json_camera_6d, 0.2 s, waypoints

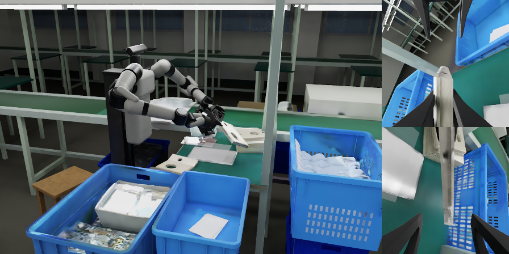R 131 6 1686, 63 30 71, 68 -66 -32, 54. L 151 -26 1799, 18 53 -83, -64 70 32, 16. Camera 812, 0 -94 -34
{"right": {"position": [0.131, 0.006, 1.686], "rotation": [-0.375, -0.683, 0.627, 0.676, -0.664, -0.320], "gripper": 0.054}, "left": {"position": [0.151, -0.026, 1.799], "rotation": [-0.751, -0.469, -0.465, -0.635, 0.705, 0.316], "gripper": 0.016}}

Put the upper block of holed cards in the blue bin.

{"right": {"position": [0.145, 0.013, 1.702], "rotation": [-0.440, -0.672, 0.595, 0.656, -0.693, -0.298], "gripper": 0.054}, "left": {"position": [0.142, -0.024, 1.795], "rotation": [-0.744, -0.523, -0.416, -0.657, 0.686, 0.313], "gripper": 0.000}}
